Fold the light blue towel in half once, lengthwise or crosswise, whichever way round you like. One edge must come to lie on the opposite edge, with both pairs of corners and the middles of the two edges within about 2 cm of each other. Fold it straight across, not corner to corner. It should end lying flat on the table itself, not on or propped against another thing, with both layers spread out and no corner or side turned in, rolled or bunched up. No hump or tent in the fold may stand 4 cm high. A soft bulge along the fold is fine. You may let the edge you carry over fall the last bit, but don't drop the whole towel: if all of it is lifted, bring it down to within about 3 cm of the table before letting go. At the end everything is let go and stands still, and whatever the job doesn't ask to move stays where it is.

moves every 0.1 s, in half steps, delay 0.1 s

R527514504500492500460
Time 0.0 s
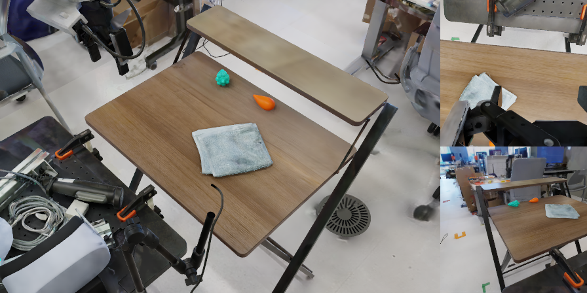C548 R442658450509599492424512564090e361555370

R553526508501482503460
R580538511501474503460
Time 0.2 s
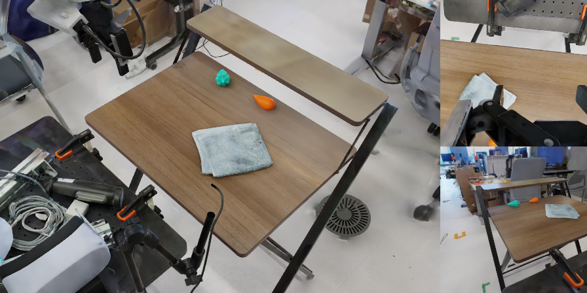C548 R443659451509599492423512563082e362554370

R575534508501480503460
R584536512499478502468
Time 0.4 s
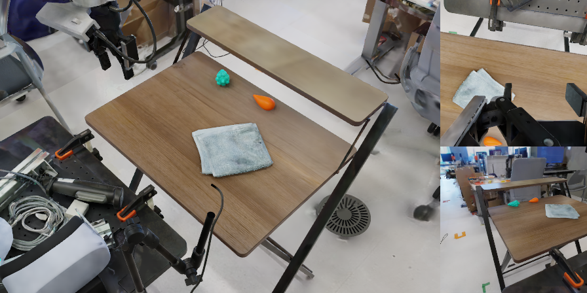C548 R447662451508599494419511558063e365554372

R592536515499474502478
R601538516499470502487
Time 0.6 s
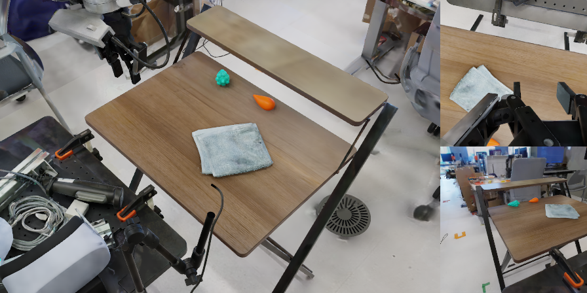C548 R451665451508600494417510554044e369553375

R586530513499478502500
R587534514499476502500
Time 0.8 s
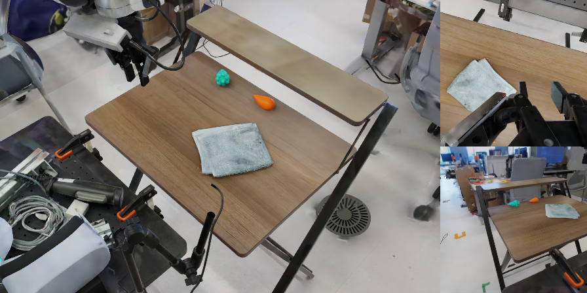C548 R457667452507600495413509549035e373553379

R592538515500474500500
R600542518500470500500
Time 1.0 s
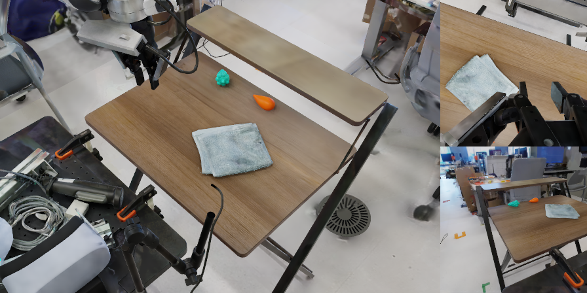C548 R463671453506600495410508543035e379553383

R583532514500478500500
R586536513500478500500
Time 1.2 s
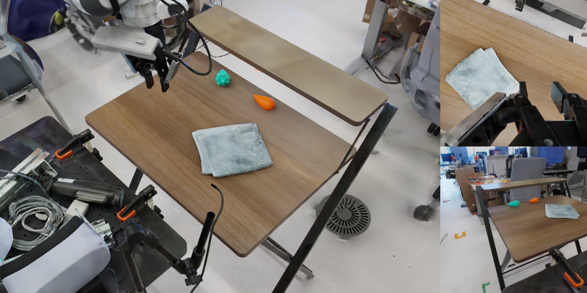C548 R468674453506600496407507537035e384554386

R588540517500474500500
R597544518502472501500
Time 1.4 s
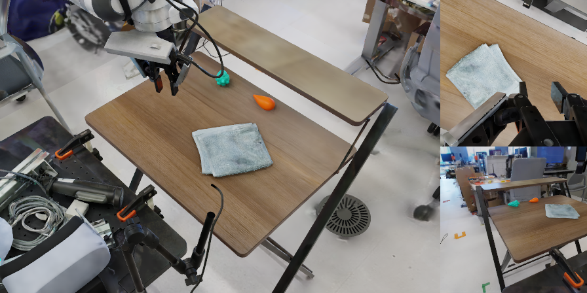C548 R472676454506600496406507533035e387555388

R581536517501478503500
R583542516502478504500
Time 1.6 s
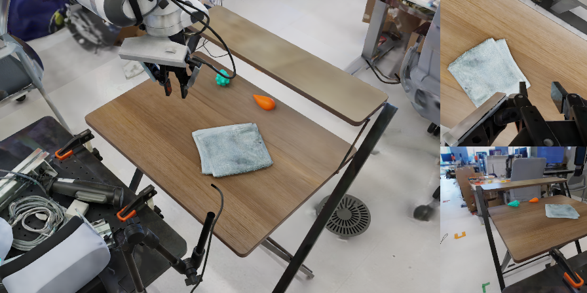C548 R477679454506600496404507527035e391556391

R586544520502476504500
R594550522505472503500
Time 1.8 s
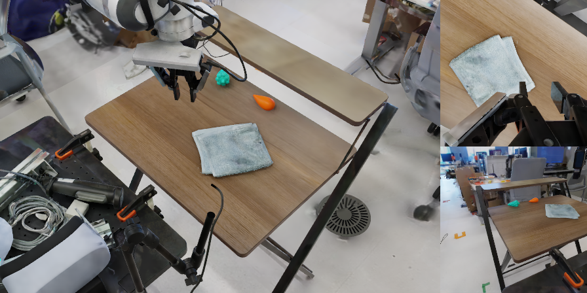C548 R482682455505600496403506521035e396558394

R578540520503478502500
R581544520503478502500
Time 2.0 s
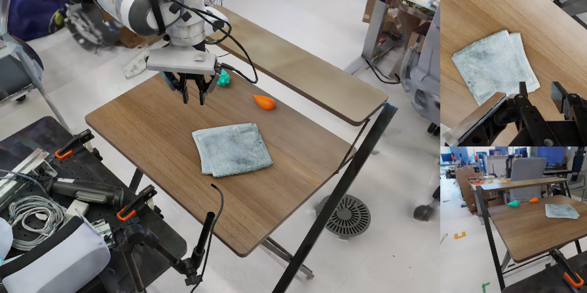C548 R487685455504600496401505515035e400560397

R583548521503476502500
R591552524505472503500
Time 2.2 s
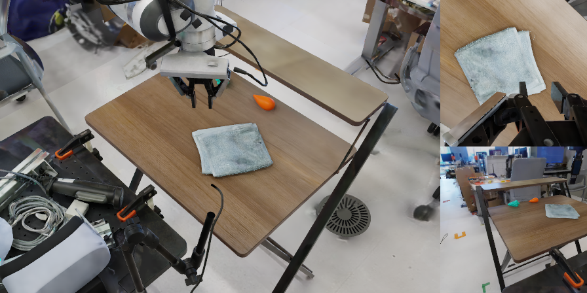C548 R491689456504600496401504510035e404562400

R577542519505478503500
R578548520505478503500
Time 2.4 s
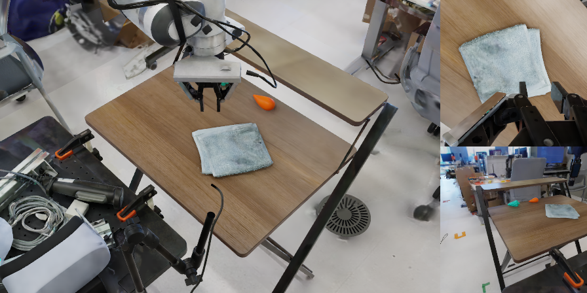C548 R496692456503600497400503503035e409565402

R581554524505476503500
R581556527506474502500
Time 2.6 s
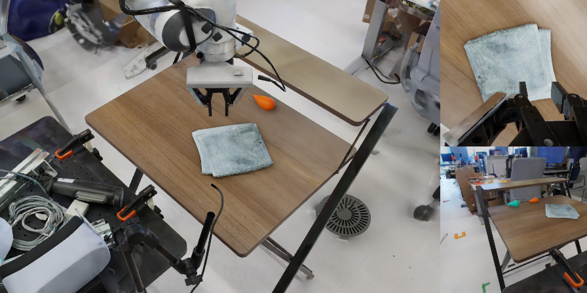C548 R500696456502600497400502498035e413568404

R571548525506478502500
R566546524506480502500
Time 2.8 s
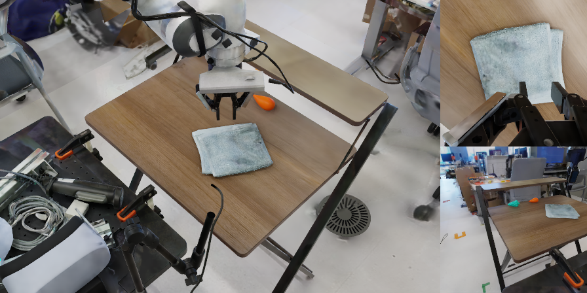C548 R505700457502600497400502492035e417572406

R559538524506482502500
R555534523506484502500
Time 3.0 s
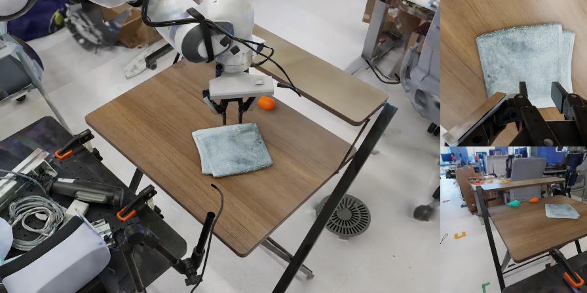C548 R508703458501600497401501487035e421575407

R547528520506488502500
R541524518506490502500
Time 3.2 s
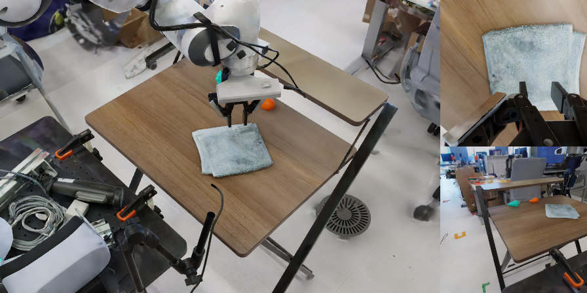C548 R511706458501600497401501483035e424578408

R535518517505490503500
R530514516505492503500
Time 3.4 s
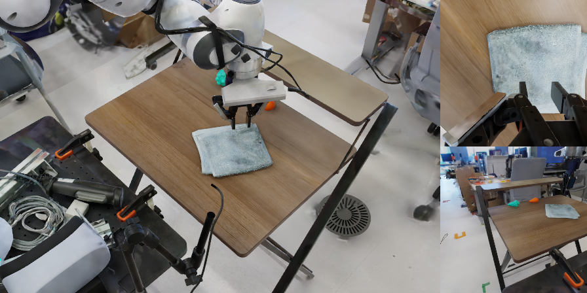C548 R513708459501600498402501481035e425580409

R529512515505492503500
R525512513505492503500
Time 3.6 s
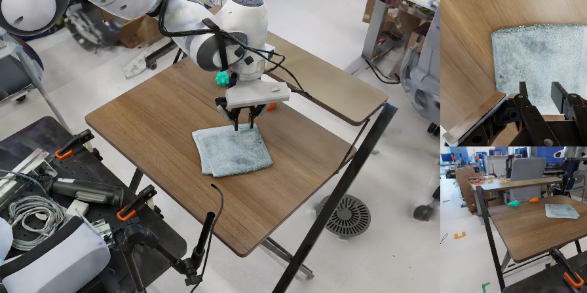C548 R515709459501600498402501479035e427581409

R524512512505494503500
R519508511505496503500
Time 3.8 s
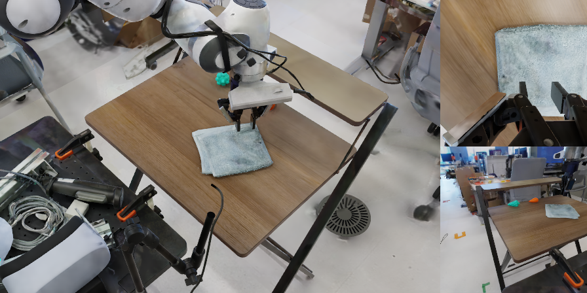C548 R516711459501600498403501477035e428583409

R515504510505496503500
R512500511
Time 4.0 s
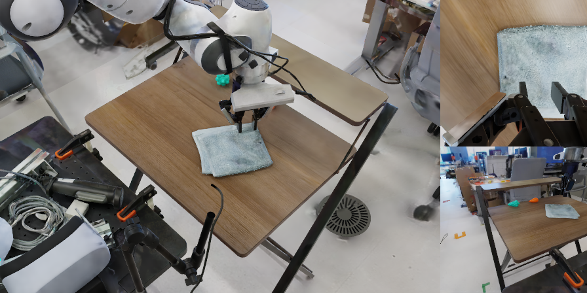C548 R517712459501600498403501476035e429583410

R509496511
R508496510
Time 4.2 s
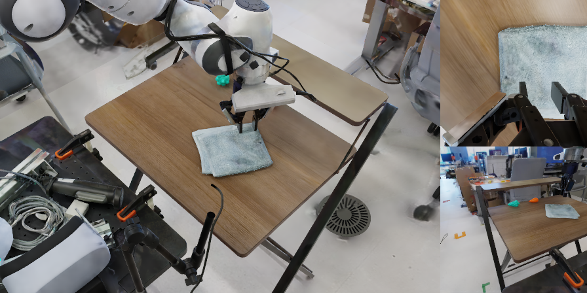C548 R517712460501600498403501476035e429584410

R508496510
R505496506
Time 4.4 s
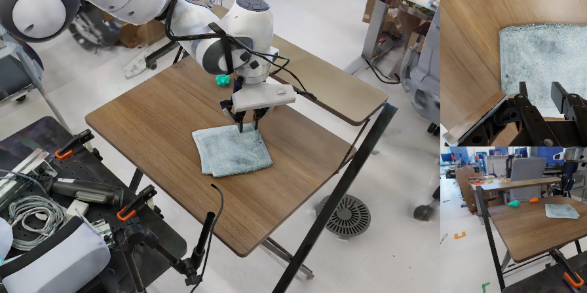C548 R518712460501600499403501475035e429584409

R505498503
hold
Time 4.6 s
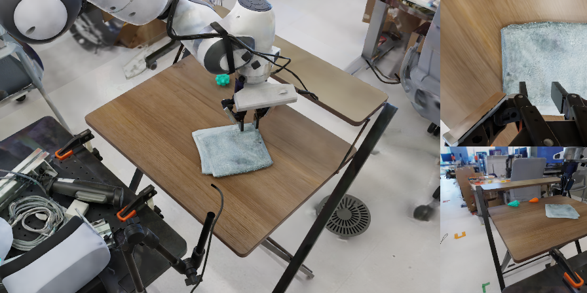C548 R518711461500600500403500475035e430584409

hold
hold
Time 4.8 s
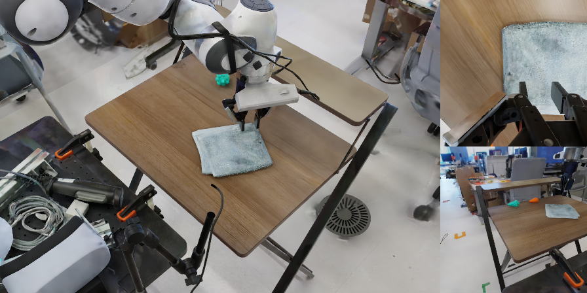C548 R519711461500600501403500475035e430585409

hold
hold
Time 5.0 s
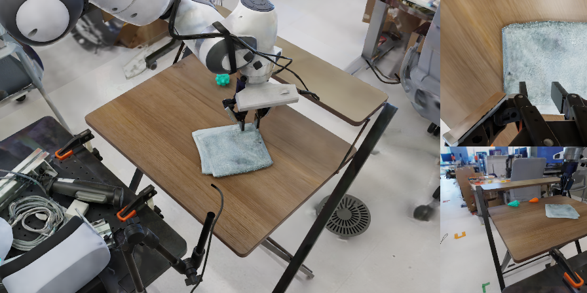C548 R519711461500600501403500475035e430585409

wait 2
R518522503
R538544509
R548558511
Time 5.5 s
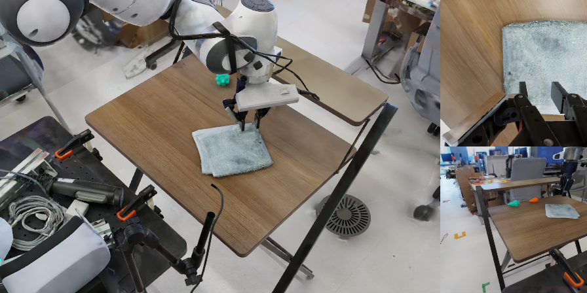C548 R519712461500600501403500475035e431586409

R551572514
R547572513
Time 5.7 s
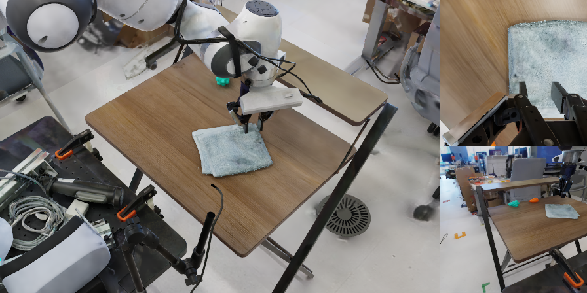C548 R522716462500600501403500475035e433589410

R543564512
R536552511
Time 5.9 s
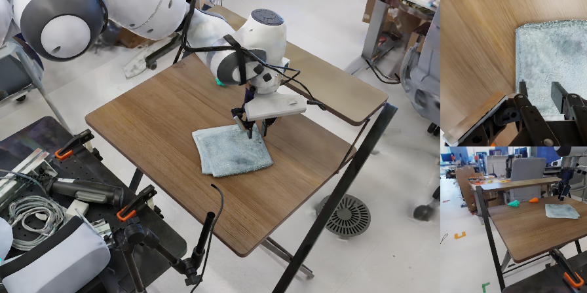C548 R524721463499600500403499475035e436594412

R532540510
R524526507
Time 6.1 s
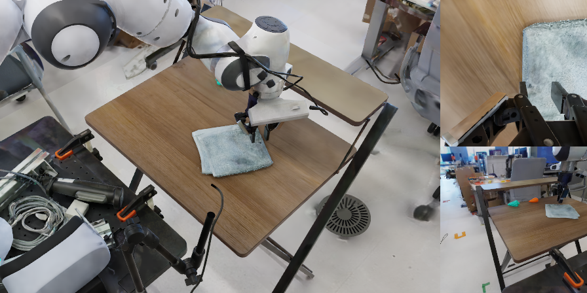C548 R526725463499600500403499476035e438598413

R518520505
R513518502
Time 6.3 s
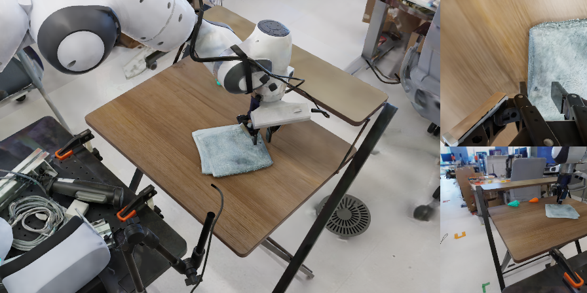C548 R528728464499600501403499476035e439601413

R509518501
R507520500
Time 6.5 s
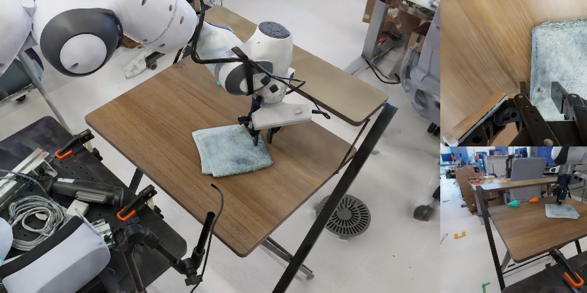C548 R528729464499600501403499476035e440602413

R507520500
R507520500
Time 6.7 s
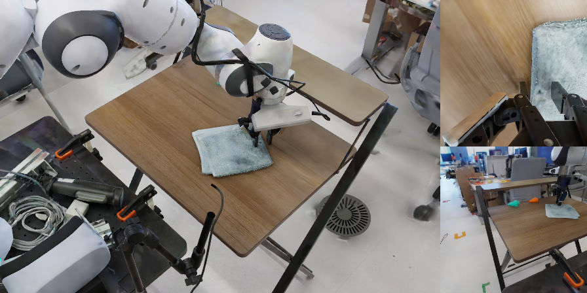C548 R528730464499600500403499476035e440603413

R507514500
R507514500
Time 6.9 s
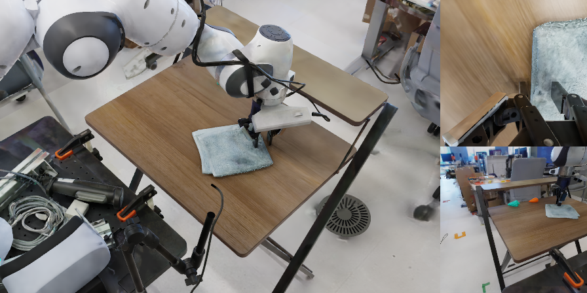C548 R528731464499600500403499476035e440603414

R507514500
R507514500
R506514499499498497464
